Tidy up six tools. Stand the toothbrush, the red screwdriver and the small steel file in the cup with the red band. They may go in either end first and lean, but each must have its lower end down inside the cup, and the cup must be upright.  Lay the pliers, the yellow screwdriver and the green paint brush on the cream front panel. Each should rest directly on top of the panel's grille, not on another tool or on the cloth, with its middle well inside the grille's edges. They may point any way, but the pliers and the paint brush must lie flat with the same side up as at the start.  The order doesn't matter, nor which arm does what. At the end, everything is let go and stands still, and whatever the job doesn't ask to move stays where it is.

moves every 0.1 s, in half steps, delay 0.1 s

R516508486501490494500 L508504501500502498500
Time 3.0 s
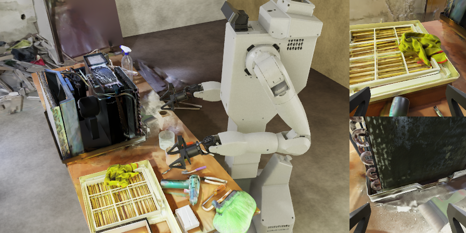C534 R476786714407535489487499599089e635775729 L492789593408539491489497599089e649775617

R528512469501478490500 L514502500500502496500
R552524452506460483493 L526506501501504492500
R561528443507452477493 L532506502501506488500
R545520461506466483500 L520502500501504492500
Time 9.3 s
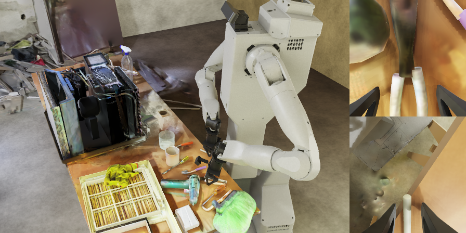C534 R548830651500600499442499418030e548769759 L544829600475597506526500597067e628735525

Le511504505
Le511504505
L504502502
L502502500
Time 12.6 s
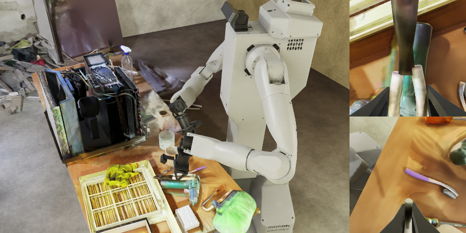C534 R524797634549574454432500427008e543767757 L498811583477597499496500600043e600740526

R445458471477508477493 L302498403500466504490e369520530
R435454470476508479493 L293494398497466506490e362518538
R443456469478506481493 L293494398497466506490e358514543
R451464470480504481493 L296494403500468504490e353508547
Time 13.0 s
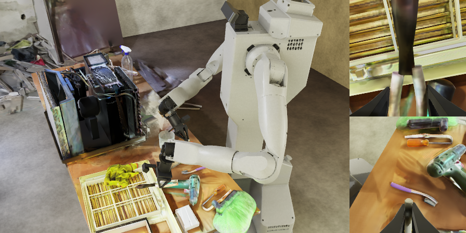C534 R513789630557557441428500431008e542768752 L476813570477597495482501598043e586743530

R457470473482504486493 L309492410500472504490e357500547
R459476475483504488493e477494477 L321490418500476504490e363492546
R464488480487504490493e478492485 L343488431500480504490e376482539
R464498483491504495493 L362486439500482504490e389476535
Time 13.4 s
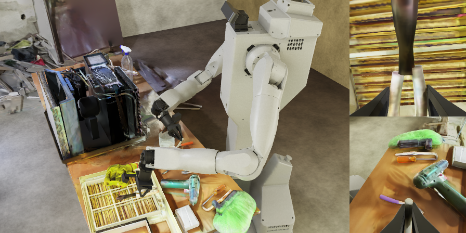C534 R507784625561544434426501432008e540769747 L455816559478597492470501595043e570744535

R479510491494502497493 L391482452500486504490e411472523
R493512493495500495493 L416480464500490504490e430470514
R498508498 L450478480499496506490
L475480493
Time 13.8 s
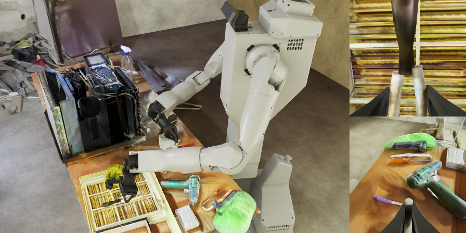C534 R504787624561541432426500433008e538768745 L440815553478597491465501594043e557741539

L490488497
L495492493
L497494494
L495492493
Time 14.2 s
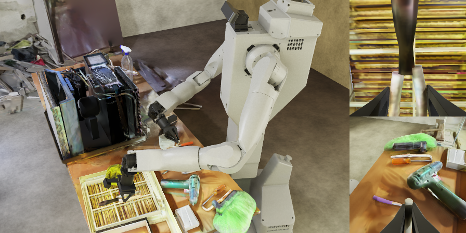C534 R504787624561541432426500433008e538769745 L440815554478597492466500594043e556740539

L493490495
L495492495
L496494498
hold
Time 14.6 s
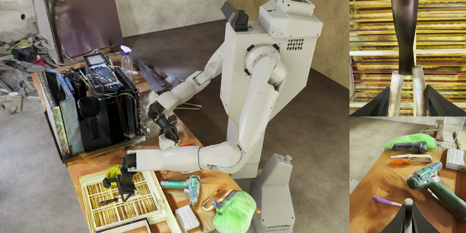C534 R504787624561541432426500433008e538769745 L439814553477597491465500594043e556740538

hold
hold
R498514504 L498506500
R495526507 L496512498
R490544513 L496518498
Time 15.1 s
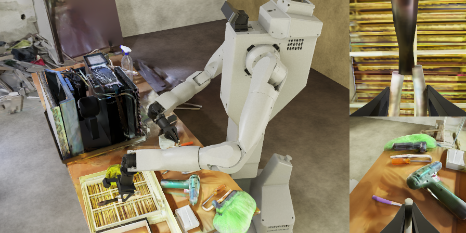C534 R503788624561540432426499433008e539769745 L439814552476597491465501594043e556739538

R488554519 L498524496e483476490
R487558521 L500526502e481470488
R485558520e497496510 L496514502
R488552517e495494507 L489500491
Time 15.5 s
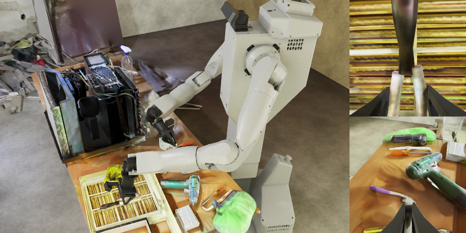C534 R500798628561540432426499433008e539769745 L440820554478597492466500594043e554737538

R490546515 L491504489
R484530512 L500514496e487480494
R487522510 L504516502e485476492
R491514507500502502518 L498502500500500498514
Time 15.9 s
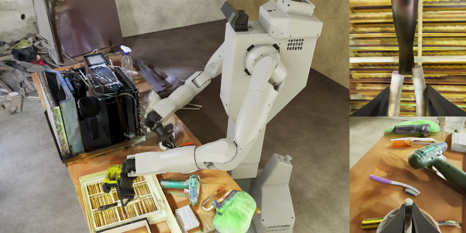C534 R499806630562540432426500433008e539769745 L439822552477597490466502594043e553735537

R496506503500502502518 L494494497502498500514
R498502502500500500515 L500500498500500500513
L506508501
L508510499
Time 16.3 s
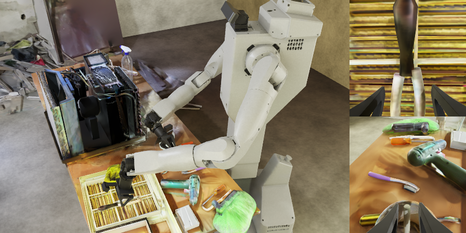C534 R499806630561540432426500433024e539769745 L437820552476597491465500594055e551733537

L506508501
L502504502
R495486505 L505484507
R491470511 L509464509
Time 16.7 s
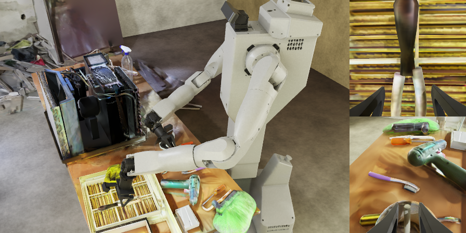C534 R499806630562540432426500433024e538768747 L438820552476597490465501594055e552732535

R487456521503500504500e480476536 L526460531500514500500
R484448530507502509500e474468547 L540464549500528502500e527464459
R489458543520500519500 L557476563500552504500e536456452
R502474549529498526500 L562484568497570508500
